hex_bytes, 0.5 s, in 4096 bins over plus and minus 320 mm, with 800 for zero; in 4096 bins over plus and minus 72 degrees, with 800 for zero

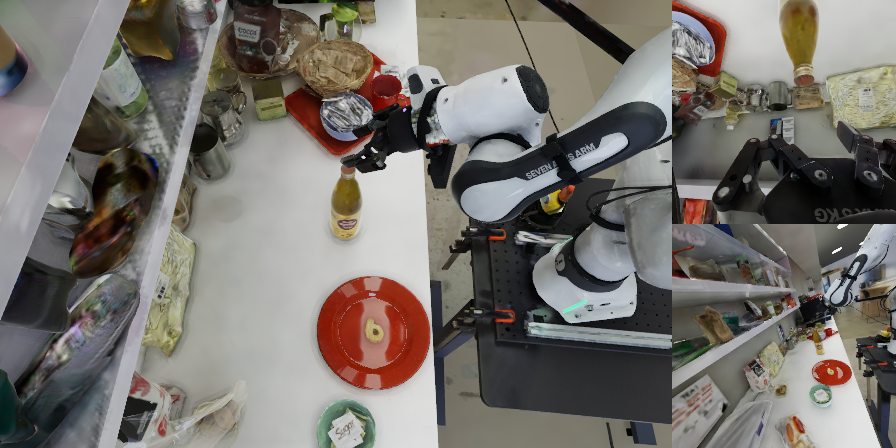R 29 662 498, -70 67 25, -34 0 -94, 70. Camera 1008, 0 89 45, 100 0 0

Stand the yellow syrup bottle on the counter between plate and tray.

7EA7FE7DF7FF7F7800332
